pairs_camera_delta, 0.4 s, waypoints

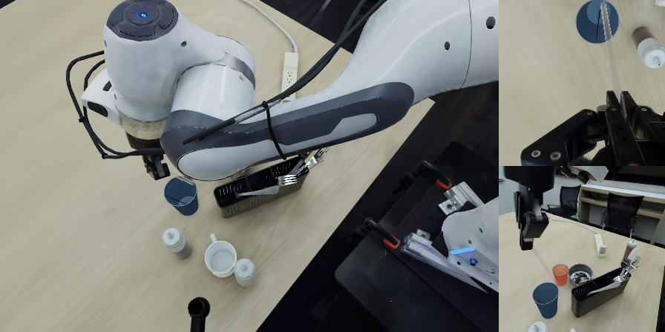R -188 -1 628, -23 44 87, 42 85 -32, 10. Camera 894, -1 -44 -90

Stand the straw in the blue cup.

position x=-28 y=+3 z=+3 rotation rx=-1.9 ry=-2.5 rz=+0.2 grip=-9
